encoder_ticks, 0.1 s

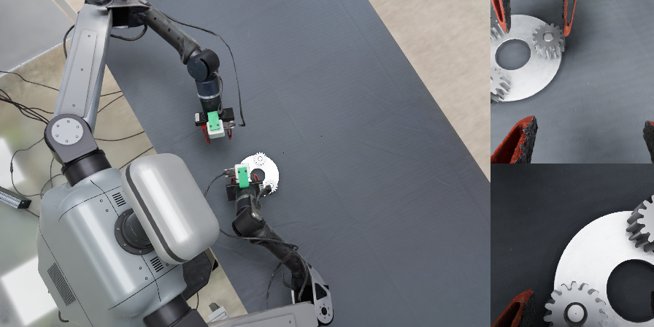R joints 5 152 -42 -60 -76 41, 287 4 69, 26 51 -82, 91 -41 3, 57. L joints -22 124 -54 -15 52 55, 285 143 138, -25 -66 -71, -93 36 -1, 56. Camera 246 -61 1231, 6 9 -99, 86 -52 0
2109,3772,1565,1366,1182,2516,57,1793,3455,1439,1872,2638,2672,56

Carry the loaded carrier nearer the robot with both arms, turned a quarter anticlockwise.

2046,3774,1586,1219,1156,2605,58,1793,3455,1439,1872,2638,2672,56
